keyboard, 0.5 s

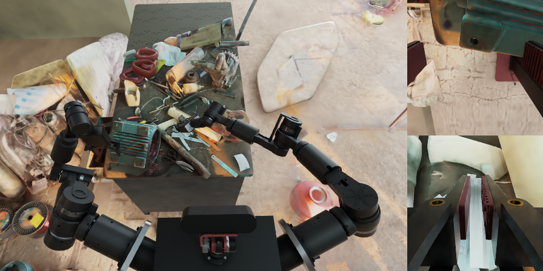R -161 1174 756, -45 78 44, 70 -1 72, 11. L -449 1033 510, -1 100 1, 100 1 2, 86. Camera 1213, -1 86 51, 100 2 0

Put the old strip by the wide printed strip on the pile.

R> z14
